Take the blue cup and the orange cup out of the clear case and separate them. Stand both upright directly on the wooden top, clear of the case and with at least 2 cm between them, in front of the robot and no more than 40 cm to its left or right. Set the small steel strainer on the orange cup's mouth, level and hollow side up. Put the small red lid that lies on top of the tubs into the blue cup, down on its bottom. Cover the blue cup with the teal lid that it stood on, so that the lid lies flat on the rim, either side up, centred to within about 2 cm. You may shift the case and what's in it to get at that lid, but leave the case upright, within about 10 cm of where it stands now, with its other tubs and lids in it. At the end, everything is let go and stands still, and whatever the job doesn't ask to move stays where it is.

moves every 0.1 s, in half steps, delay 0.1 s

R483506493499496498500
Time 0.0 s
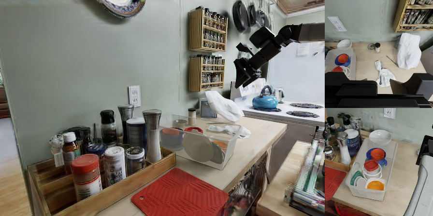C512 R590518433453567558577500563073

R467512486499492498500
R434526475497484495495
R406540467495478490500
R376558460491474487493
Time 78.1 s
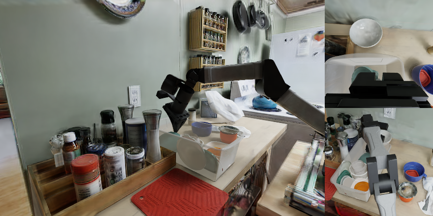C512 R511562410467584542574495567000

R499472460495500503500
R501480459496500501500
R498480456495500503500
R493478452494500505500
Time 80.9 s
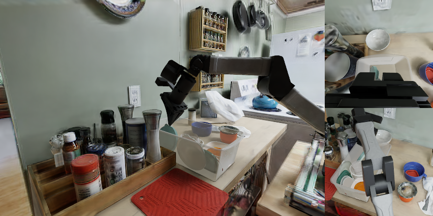C512 R506552401457581540575507566000

R499510483495494496500
R499510483495494496500
R498510485496494499500
R496510486496496499500
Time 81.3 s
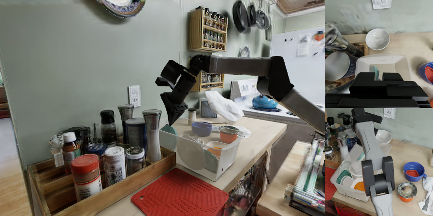C512 R506552401458582540575507566000

R496510486
R496510486
R496510486
R496508486
R496510486
R496508486
R496510486
R496508486
R489502480493496504500
R482496474491496508500
R475492466487496511500
R468490460483496516500
R461490453482496518500
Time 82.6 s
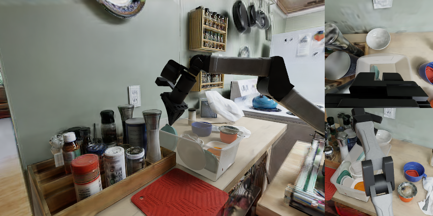C512 R506551399457582537574509567000

R459492455482498520500
R454492451479498521500
R450494448479498523500
R452494451481498522500
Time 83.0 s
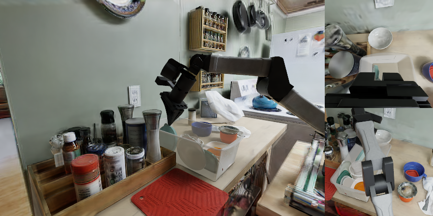C512 R505551398455582534574513566000

R455500460486498519500
R468500474490500514500
R476502491495504511500
R480492513499508510500
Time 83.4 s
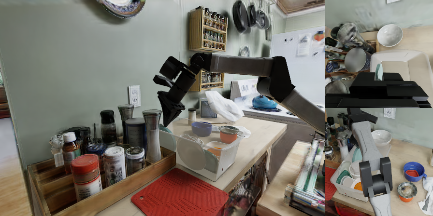C512 R500549388448582524569524568000

R482482528502512513500
R482468532504512516500
R484454535507514519500
R492440543507514519500
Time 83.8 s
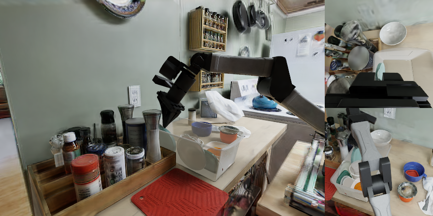C512 R500549387447582522569526568000

R500424552507514521500
R507414562506514523500
R514402567507514525500
R509400571511518528500
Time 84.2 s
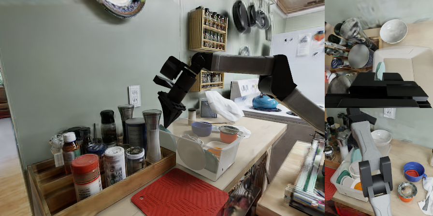C512 R502550386448584519568527568000

R494396571513518535500
R481398567514516539514
R473398565513514543510
R462390566511514549520
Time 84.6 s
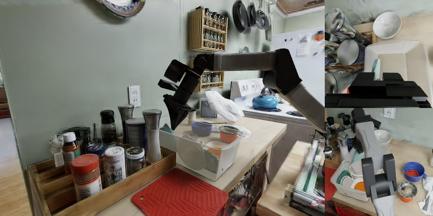C512 R509554388455588516571524566015

R455382568510514551506
R448376566512514553516
R445380561512512553509
R440384549512514551506
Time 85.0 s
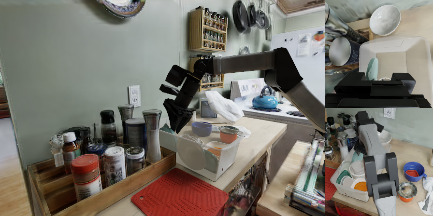C512 R510556389455588513571527565028

R434386541514514552500
R425386535518516553500
R421394529520518552500
R421402527520518547500
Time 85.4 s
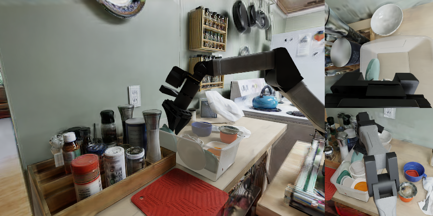C512 R508557388452587511571531564031

R422408525520516547500
R431410538520518545500
R431410543518518545500
R431410543518518545500
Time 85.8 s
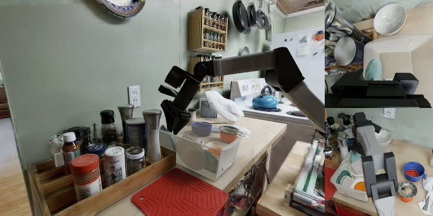C512 R507557386451586512570531564030

R432408541516516544500
R432408541516516544500
R432408541516516544500
R432408541516514544500
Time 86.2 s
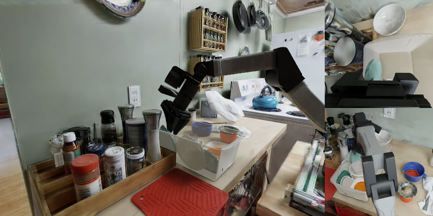C512 R506557387451586514571531563030

R436412536515512542500
R444416530514508539500
R450422521511504534500
R458432515508502529500
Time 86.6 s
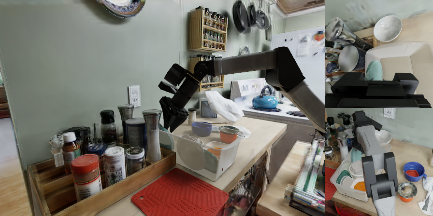C512 R502552390444580521571534561030

R469454508505500520500
R480478505501498511500
R496504501
R506520500498498493500
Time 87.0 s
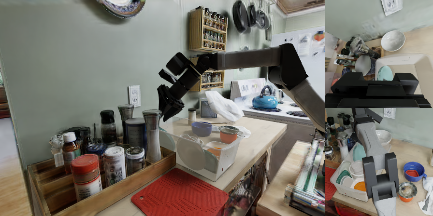C512 R496543391434572523567541562030

R511524499498498491500
R511524499498498491500
R510524501498498491500
R510524501498500491500
R510522501498500491500
R511522499498498491500
R509522498500500494500
R507518498500498494500
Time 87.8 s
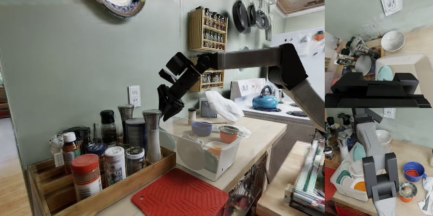C512 R497544391435573523567541562030

R504518499
R504516501
R502516499
R501514498
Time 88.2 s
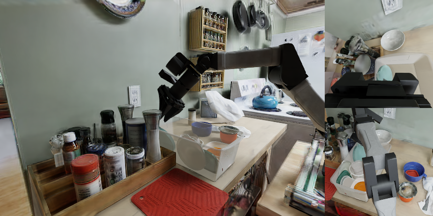C512 R497544391436573523568540562030

R500512500
R500512500
R500512500
R500508500
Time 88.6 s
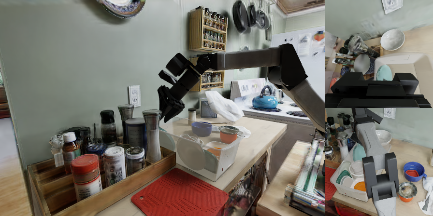C512 R498545391436574522568539562030

hold
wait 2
R503504497499500498500
R509506492497498497500
R512514489496498493500
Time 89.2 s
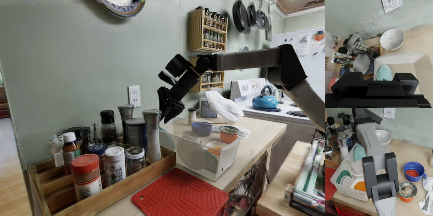C512 R498546391437574522568539562030

R517520486493496490500
R512518489494496492500
R507520491496496493500
R504522495498498493500
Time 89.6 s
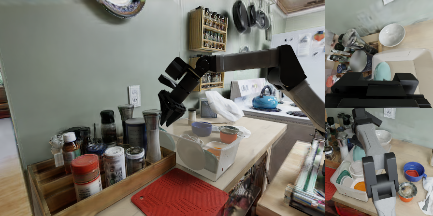C512 R500549389440578519568538562030

R503524497500498494500
R501520498
R500516500501498496500
R500516500
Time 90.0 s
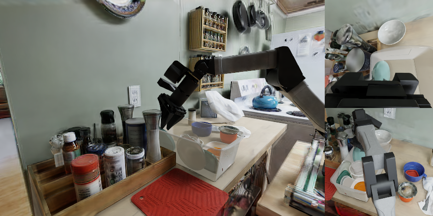C512 R500552389442579518569536563030

R500516500
R500516500
R500516500
R500516500
R500516500
R500514500
R500514500
R500514500
R500514500
R502514501
R502512501
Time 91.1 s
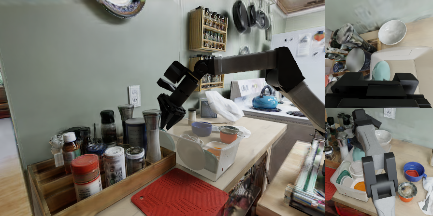C512 R500552389442579518568536564030

R502512499
R502512499
R502512501
R502512499
R502512499
R508510502
R511506505497500497500
R514506510495500494500
R518506511495500494500
R519504512495498494500
R525504515496498493500
R528504518496498493500
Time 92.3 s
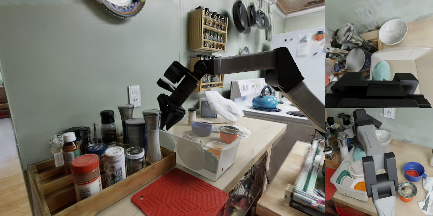C512 R500552389441579515567538564030

R531504521496500491500
R535502525496500491500
R537502529497502489500
R541502531498502487500
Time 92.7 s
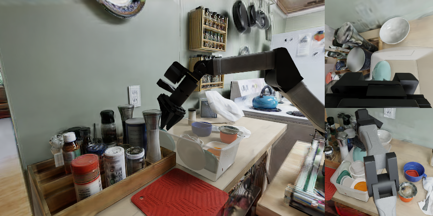C512 R500552390440579511565540565030

R543502533498502487500
R544502534500504485500
R548502537500504485500
R546502534503504484500
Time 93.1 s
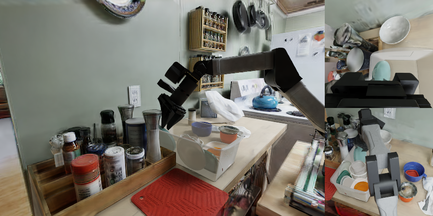C512 R501552391440580508564542564030

R545504532504504485500
R544496527504506485500
R542490527506508487500
R542478527505508489500
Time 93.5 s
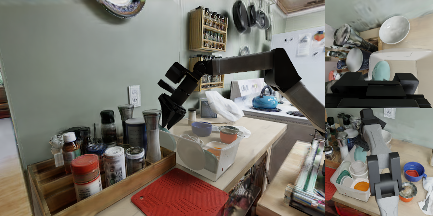C512 R501552391440580507564542564030

R540468526506510493500
R540460526506510493500
R540452526506510495500
R540448526507510498500
R538444528507512498500
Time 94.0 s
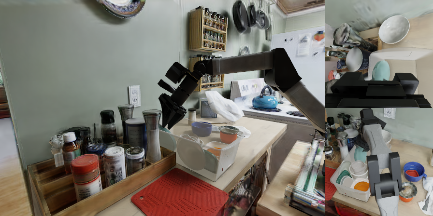C512 R502552391441580506564542564030

R528446525510512501500
R517446520511514505500
R508448517513514506500
R500450515516516509500
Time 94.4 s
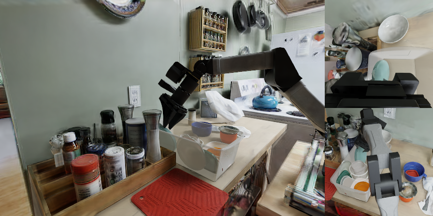C512 R502552391441581507565541564030

R501450519514516508500
R502450521514516508500
R505450524512514510500
R505448524510514509500
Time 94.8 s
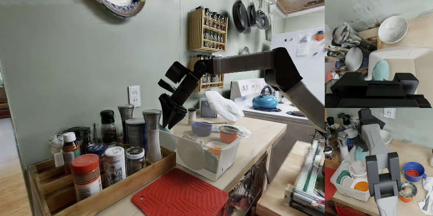C512 R502552391442581509566540564030

R506448523510512509500
R506448523510512509500
R505450518508510509500
R503454511506508508500
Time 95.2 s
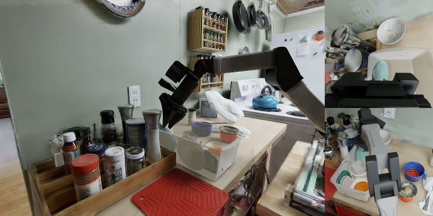C512 R503551393442581515568537563030

R499456504502504509500
R499460498499500510500
R497466495498498508500
R495480494496498505500
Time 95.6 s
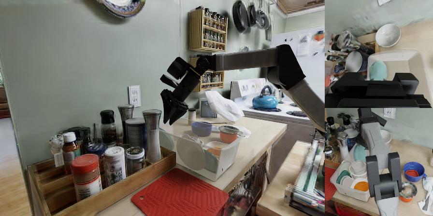C512 R503547394441579518569537562030

R493494496
R493500496
R495500496
R494502498
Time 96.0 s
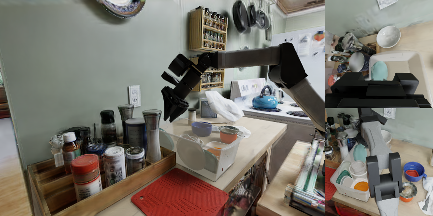C512 R503545394440578518568538562030

R497506497
R497508497
R498512499
R500512500
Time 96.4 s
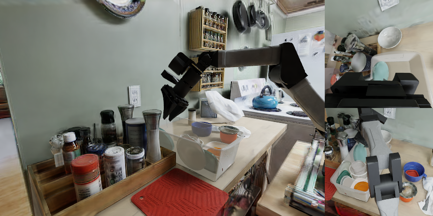C512 R502544393439577517567540562030

R499514502
R499516502
R500516500
R500516500
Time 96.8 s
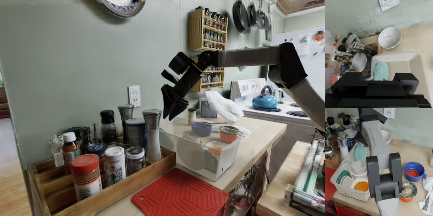C512 R502544393439577517567540562030

R500514500
R500510500
R500506500
hold
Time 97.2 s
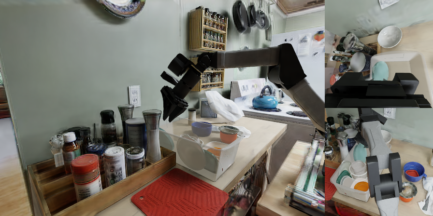C512 R502545393440578516568539562030

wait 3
R488502497505502504500
R476504491509504507500
R468508489510506509500
R460512488513508512500
R462514489512506510500
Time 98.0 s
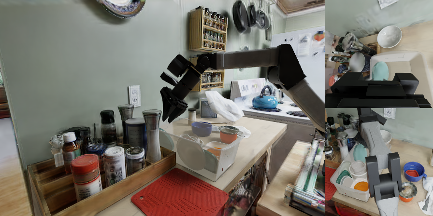C512 R501547393439577518568539562030

R466518494510504507500
R475520501509504505500
R479518507509504505500
R481510507509502505500
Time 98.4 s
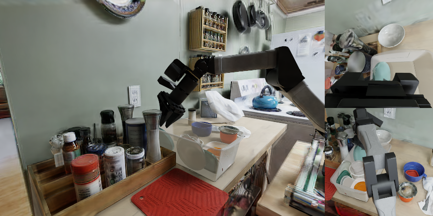C512 R499551391441578520569537562030

R482510503507502504500
R484514504507500504500
R485518502508500502500
R485516502508500502500
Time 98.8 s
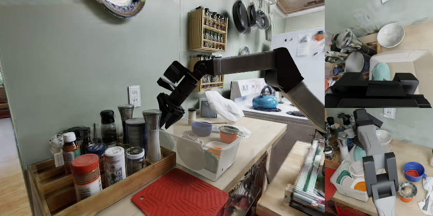C512 R498552392440578520569537562030

R487516502506500502500
R487514502506500502500
R487514502506500502500
R487514501506500502500
R487514501506500502500
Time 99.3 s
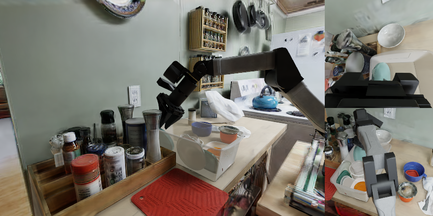C512 R498552392440577521569537562030

R489514501506500502500
R494512500
R501512498
R505512497
